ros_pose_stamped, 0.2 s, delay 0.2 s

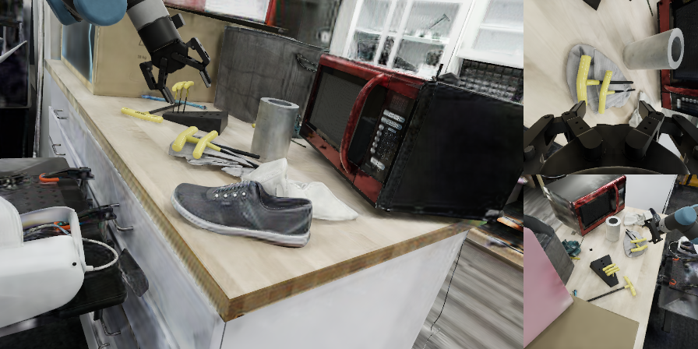R 490 53 151, 50 -31 -81, 64 -51 58, 85. Camera 130 -665 300, 61 70 -36, 79 -58 20
pose: {position: {x: 0.4904, y: 0.0530, z: 0.1509}, orientation: {x: 0.854, y: 0.421, z: 0.162, w: 0.259}}
gripper: {position: 0.0848}

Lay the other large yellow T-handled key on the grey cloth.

finished: true
